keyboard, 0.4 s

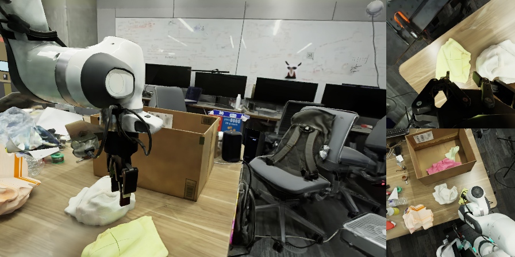R -152 286 407, -2 100 -3, -62 1 79, 59. Camera 436, 2 25 97, 100 -9 0

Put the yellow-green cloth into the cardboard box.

> a2 f12 s5 x1
